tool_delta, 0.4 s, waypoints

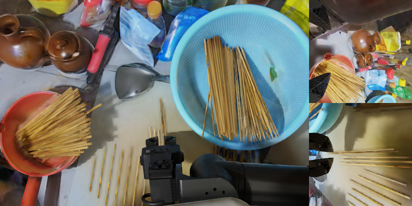R 16 1017 167, 0 88 48, -100 5 -8, 12. L -405 883 161, 38 60 70, 88 -1 -47, 92. Camera 1093, 0 97 24, 100 0 0

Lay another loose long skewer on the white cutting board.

R458418464511546497501
